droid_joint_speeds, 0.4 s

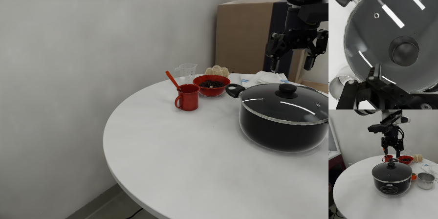R joints -3 11 -12 -127 2 138 3, 531 -147 200, 0 1 -100, 35 94 1, 84. Camera 141 382 418, 82 -31 -49, -39 -92 -7

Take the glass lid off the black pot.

[-0.01, 0.06, 0.01, -0.04, 0.02, 0.09, -0.02, 0.00]
